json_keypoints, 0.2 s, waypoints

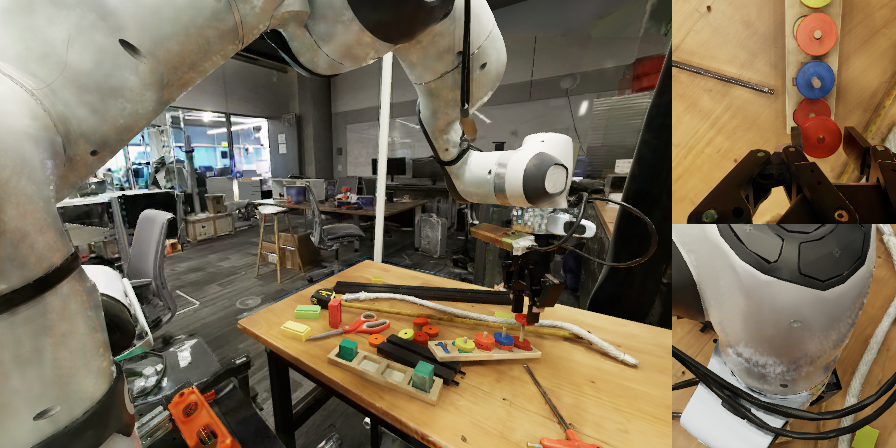R 697 -131 88, -8 -1 -100, 57 82 -5, 35. Camera 62 -303 398, 63 75 -21, 76 -65 -3
{"arm": {"points": [706.5, -130.5, 207.7, 681.1, -154.0, 89.5, 712.5, -108.9, 86.6]}}

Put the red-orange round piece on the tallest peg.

{"arm": {"points": [705.7, -132.1, 201.6, 690.1, -141.4, 82.5, 701.8, -124.7, 81.4]}}
